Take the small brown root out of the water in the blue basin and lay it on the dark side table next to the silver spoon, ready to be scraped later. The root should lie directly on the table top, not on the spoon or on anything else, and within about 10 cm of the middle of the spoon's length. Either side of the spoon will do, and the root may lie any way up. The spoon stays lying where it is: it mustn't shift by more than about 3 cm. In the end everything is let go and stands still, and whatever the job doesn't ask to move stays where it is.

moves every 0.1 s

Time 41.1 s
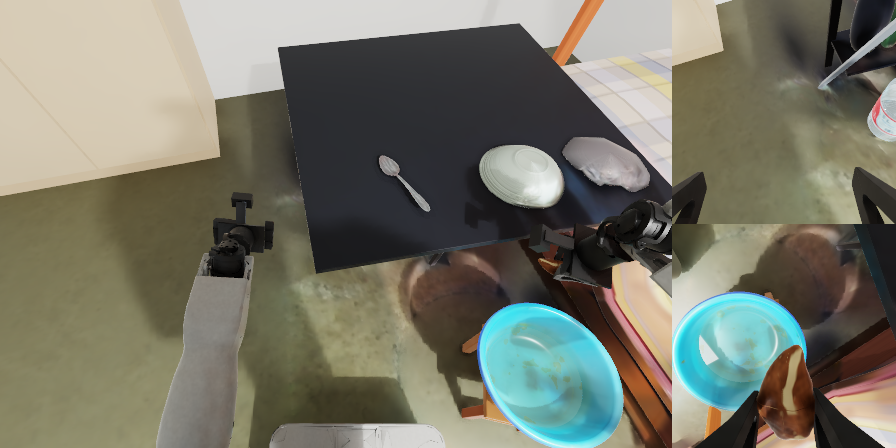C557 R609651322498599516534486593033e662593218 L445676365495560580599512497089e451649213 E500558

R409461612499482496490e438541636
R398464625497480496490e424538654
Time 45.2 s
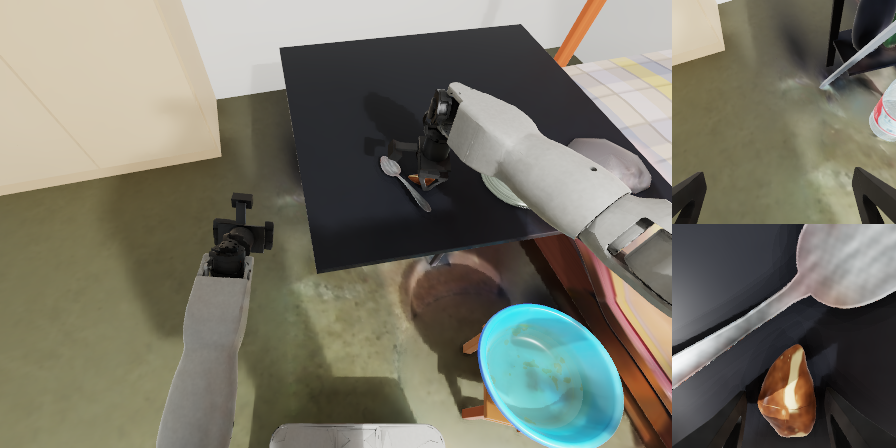C557 R555660385499600499509501600051e609600292 L444677365495560580599512497089e450649213 E500558

R501498500500500500505
R500489500
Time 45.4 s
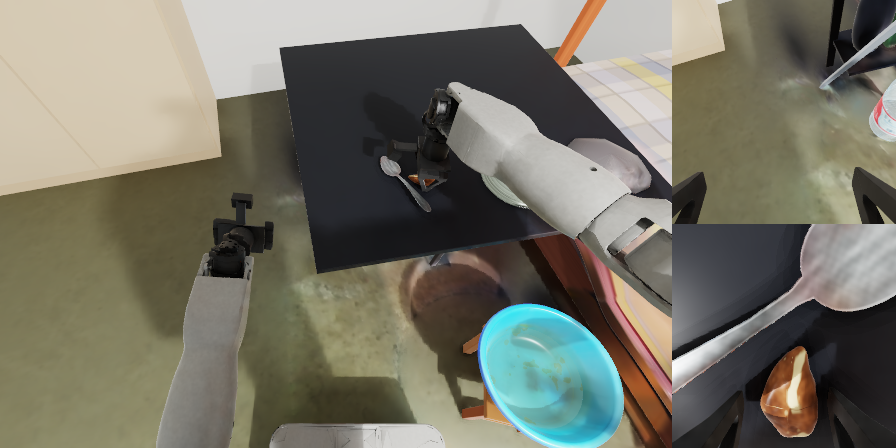C557 R554659384499600498509502600053e609600292 L444677365495560580599512497089e450649213 E500558

R500480500e510485506
R501463499e518477507
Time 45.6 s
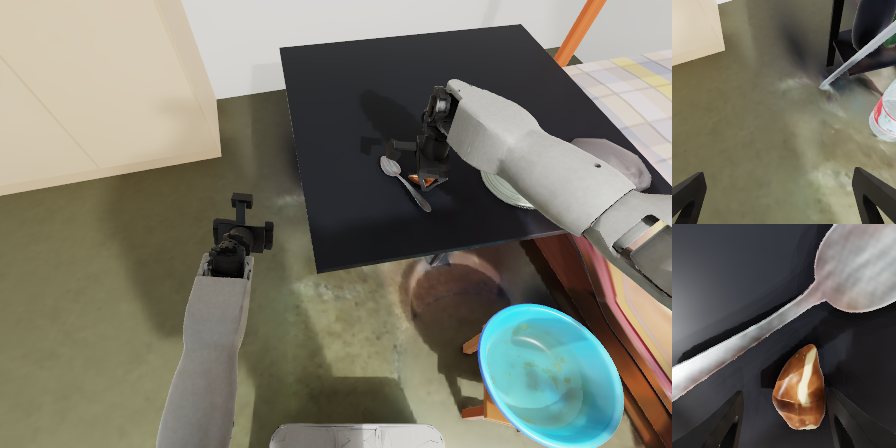C557 R553656383499600497508503600053e611597292 L444677365495560580599512497089e450649213 E500558

R504449498
R505448494
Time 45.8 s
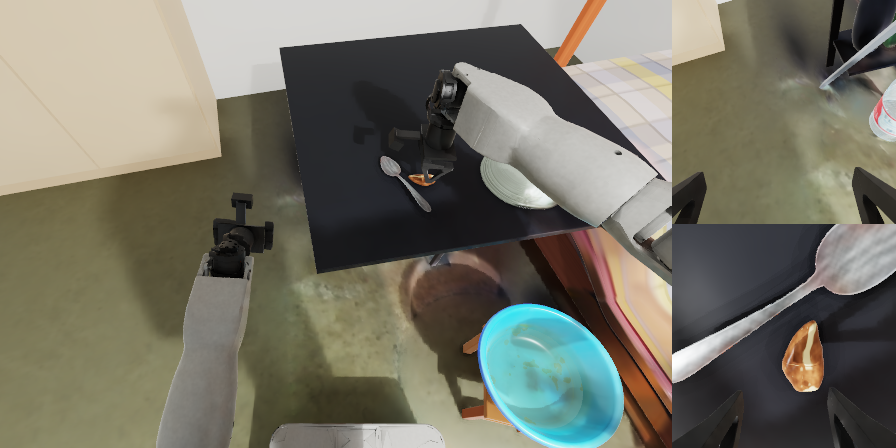C557 R554645382499600498508503600053e615592293 L444677365495560580599512497089e450649213 E500558

R505457489
R505474487e522480499
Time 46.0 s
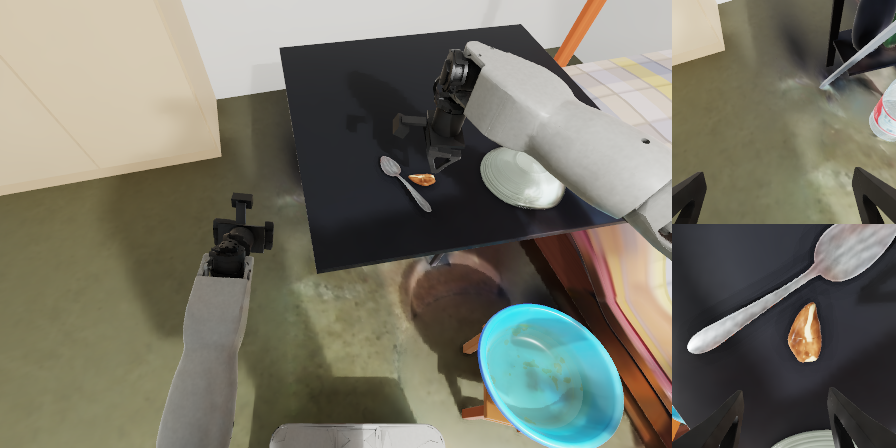C557 R554636380499600499508501600053e619588293 L444677365495560580599512497089e450649213 E500558

R504484489e519481499
R504494494
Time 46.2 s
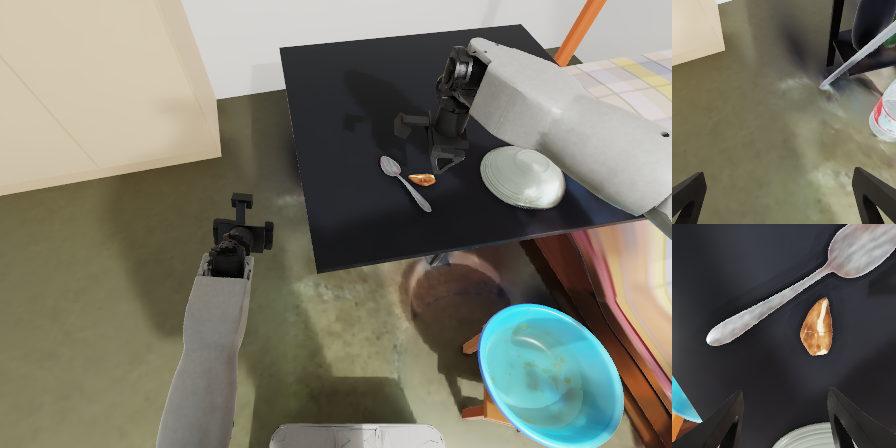C557 R554634377499600498508502600053e622585293 L444677365495560580599512497089e450649213 E500558

R503497501
hold
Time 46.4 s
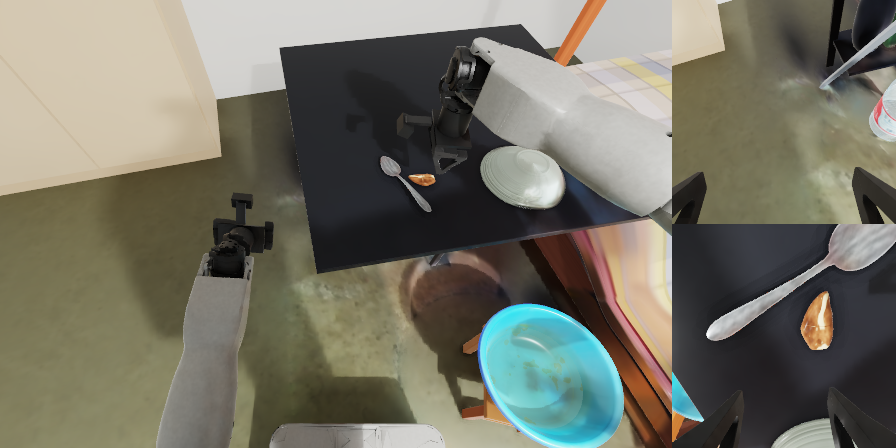C557 R555634377499600499509501600053e623585293 L444677365495560580599512497089e450649213 E500558

hold
hold
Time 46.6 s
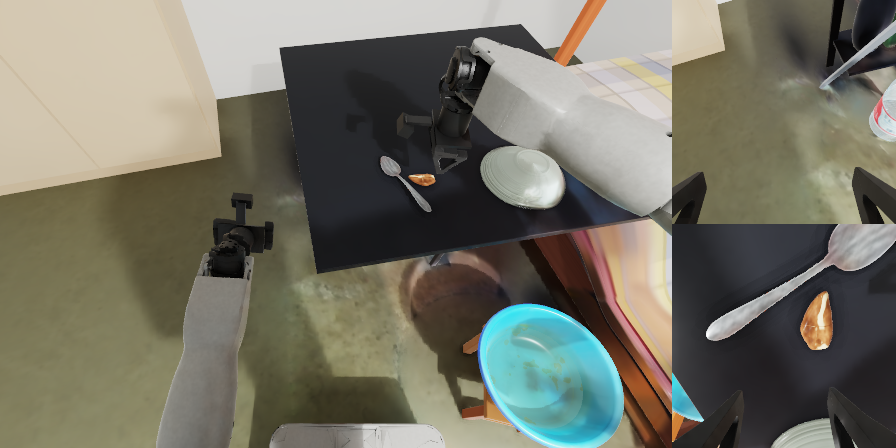C557 R555634377499600499509501600053e623585293 L444677365495560580599512497089e450649213 E500558

hold
hold
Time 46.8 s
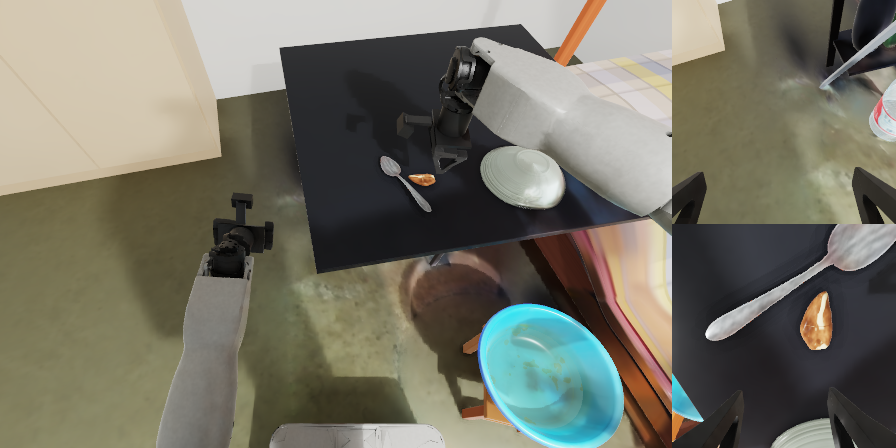C557 R555634377499600499509501600053e623585293 L444677365495560580599512497089e450649213 E500558

hold
hold
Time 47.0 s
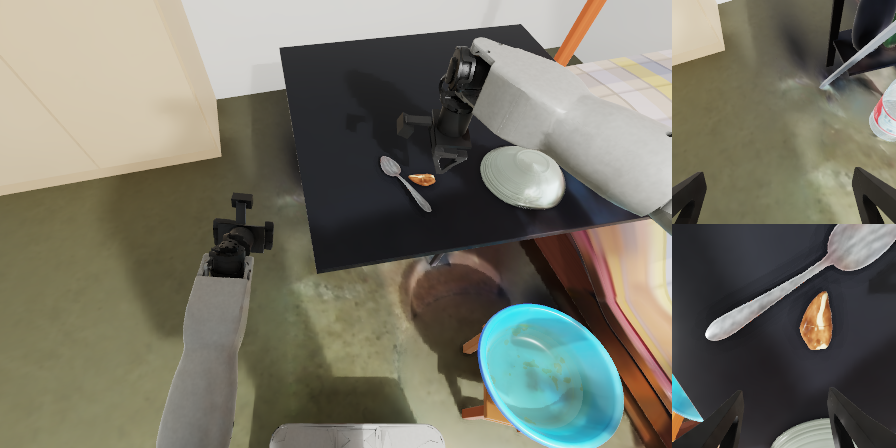C557 R555634377499600499509501600053e623585293 L444677365495560580599512497089e450649213 E500558

hold
hold
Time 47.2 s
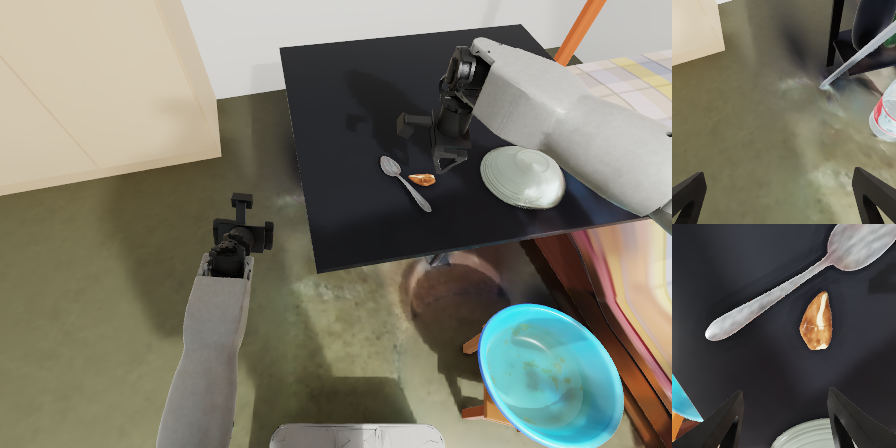C557 R555634377499600499509501600053e623585293 L444677365495560580599512497089e450649213 E500558

hold
hold
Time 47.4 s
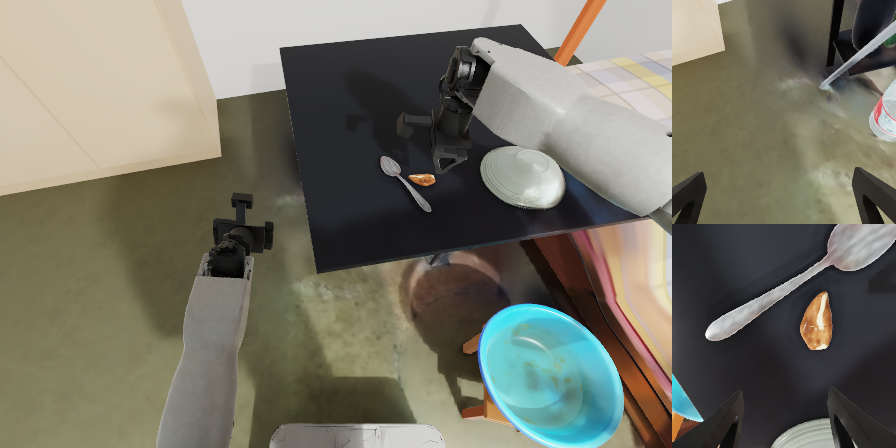C557 R555634377499600499509501600053e623585293 L444677365495560580599512497089e450649213 E500558

hold
hold
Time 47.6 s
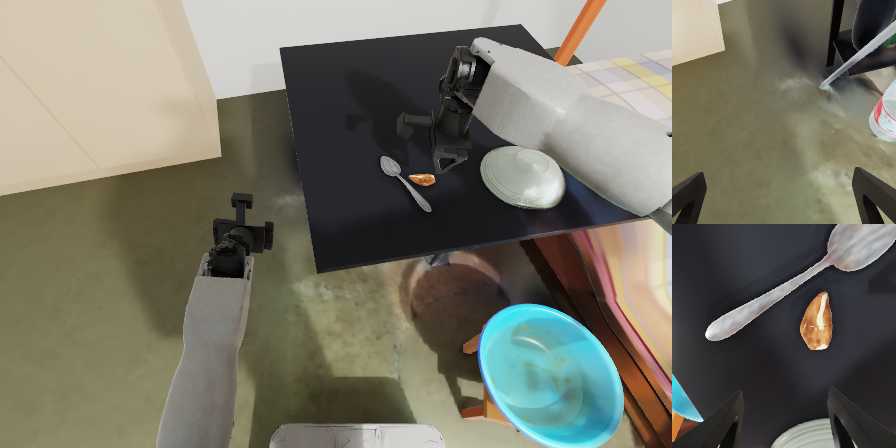C557 R555634377499600499509501600053e623585293 L444677365495560580599512497089e450649213 E500558

done
